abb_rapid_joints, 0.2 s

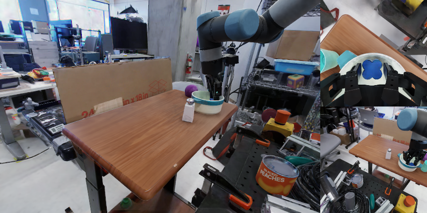R joints -205 -61 101 -124 -104 116, 560 -172 47, -20 -16 -97, -64 77 0, 42. Camera 337 432 251, 59 -71 -38, -75 -66 6
MoveAbsJ [-204.6,-60.8,100.7,-123.6,-103.5,116.3], vmax, fine, tool0;
g_MoveTo 42.1;

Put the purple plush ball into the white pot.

MoveAbsJ [-204.5,-60.7,100.5,-123.1,-103.7,116.0], vmax, fine, tool0;
g_MoveTo 49.2;
